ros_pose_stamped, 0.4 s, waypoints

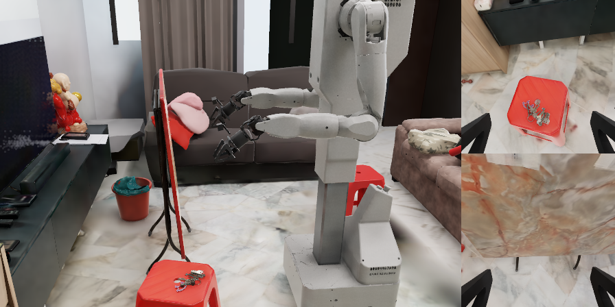R 595 -289 500, 77 -8 -63, 1 -99 15, 89. L 606 298 516, 80 8 -60, -1 -99 -15, 89. Base. Camera 689 1826 1092, -9 -94 -34, -100 9 0
right_pose: {position: {x: 0.5947, y: -0.2892, z: 0.4996}, orientation: {x: 0.901, y: 0.038, z: 0.427, w: 0.064}}
right_gripper: {position: 0.0894}
left_pose: {position: {x: 0.6064, y: 0.2976, z: 0.5162}, orientation: {x: -0.893, y: 0.040, z: -0.444, w: 0.067}}
left_gripper: {position: 0.0893}
base: {forward: 0.0000, left: 0.0000, turn_left: 0.000}

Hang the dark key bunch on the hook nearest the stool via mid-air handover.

base: {forward: 0.0192, left: 0.0000, turn_left: 0.000}
